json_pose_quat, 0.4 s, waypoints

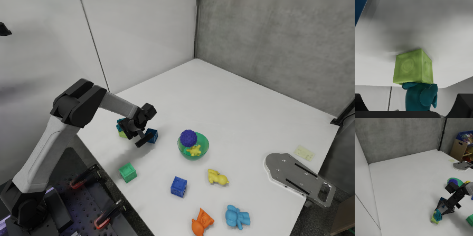R 438 231 104, 0 70 -71, -100 -3 -3, 42. Camera 168 -418 741, 52 50 -69, 70 -71 1
{"arm": {"position": [0.438, 0.231, 0.104], "rotation": [0.273, -0.668, 0.640, 0.264], "gripper": 0.042}}

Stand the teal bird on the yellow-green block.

{"arm": {"position": [0.447, 0.228, 0.107], "rotation": [0.280, -0.663, 0.643, 0.262], "gripper": 0.036}}
